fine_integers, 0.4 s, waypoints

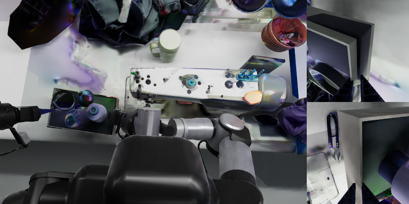R 274 135 139, 22 48 -85, 3 87 50, 10. L 274 402 140, 23 -49 -84, 4 87 -49, 12. Camera 117 -19 1063, 22 1 -97, 5 -100 0
27428,13504,13941,1262,28314,7453,1030,27371,40193,14026,-341,28094,-7450,1179

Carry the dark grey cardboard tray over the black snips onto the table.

31332,18496,10925,937,28353,7540,0,31248,45034,10918,-769,28147,-7456,0
